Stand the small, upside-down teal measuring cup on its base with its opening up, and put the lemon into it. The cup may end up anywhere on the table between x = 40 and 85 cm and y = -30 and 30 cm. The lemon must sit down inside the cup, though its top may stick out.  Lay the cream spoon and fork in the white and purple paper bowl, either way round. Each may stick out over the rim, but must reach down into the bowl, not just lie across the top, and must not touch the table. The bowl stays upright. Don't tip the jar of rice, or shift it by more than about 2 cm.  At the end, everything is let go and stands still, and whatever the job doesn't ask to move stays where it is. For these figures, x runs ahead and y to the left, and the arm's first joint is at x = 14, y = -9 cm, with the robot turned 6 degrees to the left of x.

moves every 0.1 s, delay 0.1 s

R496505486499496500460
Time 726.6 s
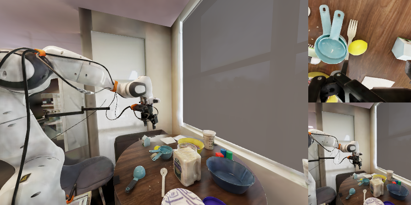C503 R491560414508599507433500574089e398483328

R492509472499493501460
R489513459499490501460
R486513451499488501470
R483512448499487500480
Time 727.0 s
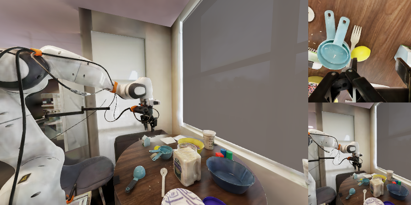C503 R490564406506600505428501570054e395484326

R481512448499487500491
R484507462500490499500
R485508461500490499500
R486509459499489499500
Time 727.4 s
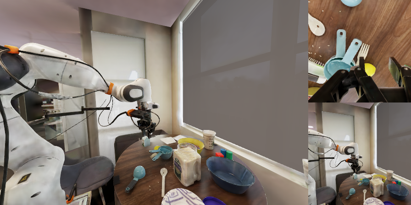C503 R486567395504600505422500562044e389485320

R486512453499488500500
R485513449499487500500
R484513447499487500500
R483513447498486500500
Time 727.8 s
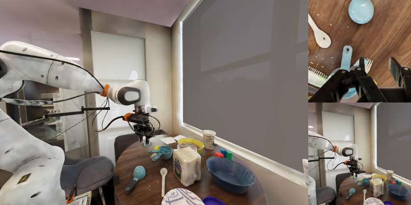C503 R483571382502600504415500553044e383487314

R485508461499490499500
R485508461499490499500
R484508459499489500500
R484510455498488500500
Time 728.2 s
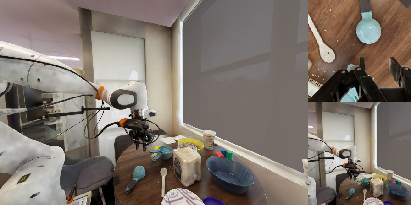C503 R480575371502600503411500545044e377489309

R487507462499490500500
R488506467499491500500
R488505471499492500500
R489505473499492500500
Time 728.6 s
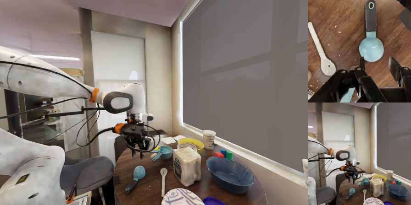C503 R477578362501600502407500538044e373492306

R491504475499493500500
R492503478499494500500
R493501481500495500500
R493501483500496500500
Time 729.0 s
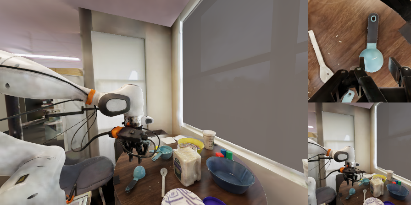C503 R476579357500600501406500533044e370494304

R494501483500496500500
R494501483499496499500
R494501484499496499500
R495500487499496500500
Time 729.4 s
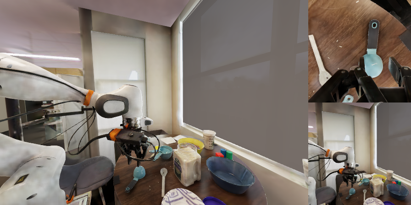C503 R475580354500600500405500531044e369495303

R495499490
R496498492
R497497493
R497497493
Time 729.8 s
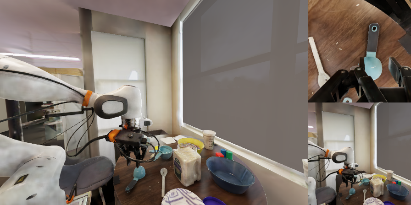C503 R474581353500600500404500530044e368495302

R498497493
R498497494
R499498496
R499499498
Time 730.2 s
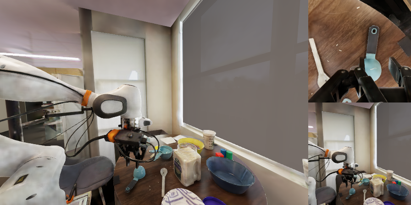C503 R474580352500600500404500528044e367496302

hold
hold
hold
hold
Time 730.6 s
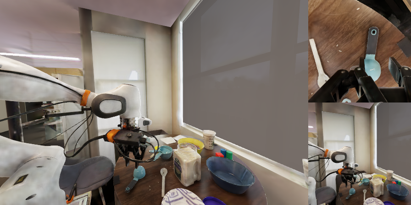C503 R473580351500600500404500528044e366496302

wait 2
R500515500500502500500
R499530500500504500500
R500529501500504499500
R501533502501505499500
R503531503501506498500
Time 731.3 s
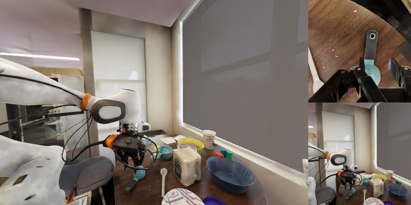C503 R472587351499600500404499529044e366496302

R504530503501507498500
R504525502500506498500
R504521502500505498500
R505518503500504498500
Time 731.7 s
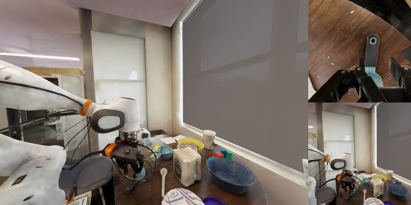C503 R471594351499600500405499531044e367495303

R506516503500504499500
R506514503500504499500
R506513503500504499500
R506512502500504498500
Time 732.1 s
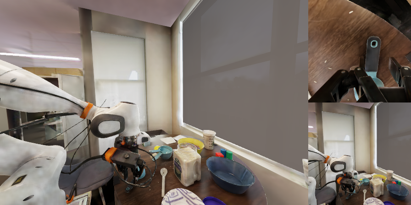C503 R471598351499600500405499531044e369494304

R506512502500504498500
R506512502500504498500
R506509502500504499500
R505506502500504499500
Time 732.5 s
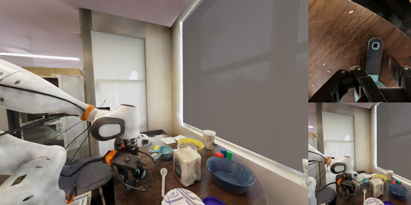C503 R471601351499600500405499531044e370493305

R506504502500504499500
R506503503501504498500
R506502503501504498500
R506502503501503498500
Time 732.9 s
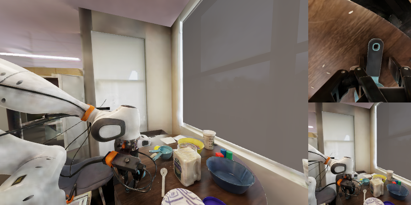C503 R472601351499600500405499532044e370493305

R504502502
R502502501
hold
hold
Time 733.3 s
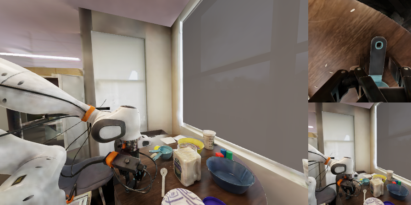C503 R473602351501600501406500534044e371493305

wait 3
R500502501
R500504501
R500504501500500500460
R500503501499500500460
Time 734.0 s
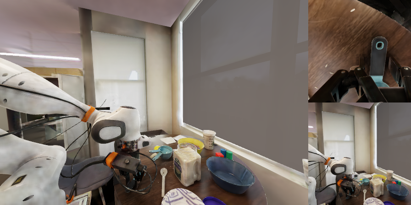C503 R473602351501600501406501534041e371493305

R500502501499500500460
R498500501499500501470
R493491506499505501479
R488482512500510500479
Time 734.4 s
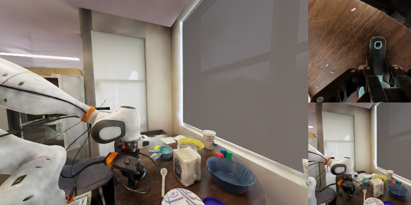C503 R473602352501600501407501535022e370493305

R481477521500517500479
R474474528501522499490
R470475532501525499490
R468477532501526499490
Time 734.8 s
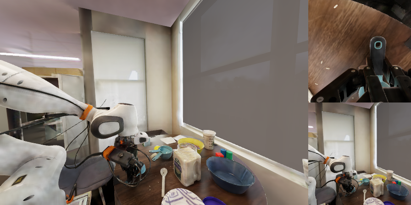C503 R469597358504600500415503553022e367495305

R469481533501527499490
R471485533501527499490
R475489533501527499490
R477492534501527500490
